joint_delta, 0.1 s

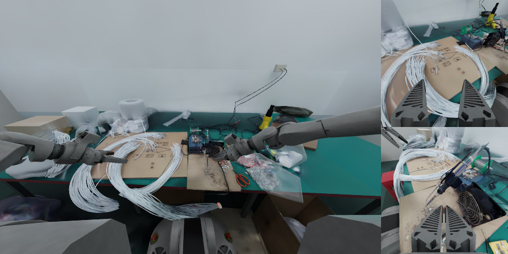R joints 54 -67 -158 -113 71 -6 16, 380 -147 87, 37 59 -72, 87 -49 4, 8. L joints 96 54 -43 -119 -25 59 -57, 333 420 144, 61 -36 -71, -50 -87 0, 119. Base. Camera -129 24 586, 88 -2 -47, -2 -100 1

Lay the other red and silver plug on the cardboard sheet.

R566462462447479462506497 B500500500
